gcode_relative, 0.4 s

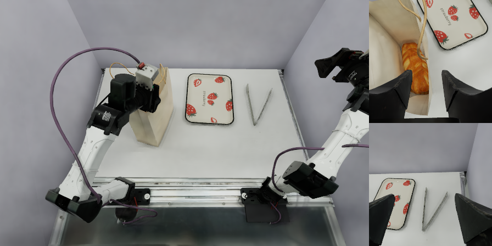R 342 -434 482, 99 10 -13, 8 -99 -14, 87. L 298 170 344, 77 -42 -47, -47 -88 2, 41. Camera -168 64 963, 50 -1 -87, -1 -100 1

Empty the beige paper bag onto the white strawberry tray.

T1 G91 G1 X0.3 Y-0.3 Z-1.3 A0.1 B0.1 C0.0 S87.0
T2 G91 G1 X16.8 Y-7.1 Z-34.6 A0.0 B0.0 C0.0 S40.4
